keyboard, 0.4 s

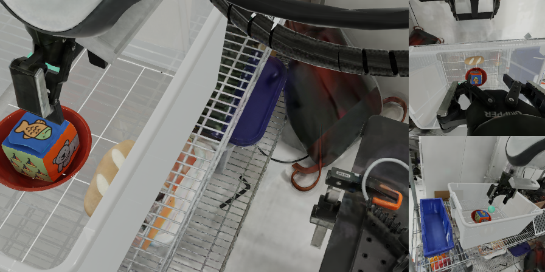R -142 525 426, -2 100 -2, -43 -3 -90, 88. Camera 813, 0 82 57, 100 0 0

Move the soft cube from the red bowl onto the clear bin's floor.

> a30 f26 w23 i1 e1 j1
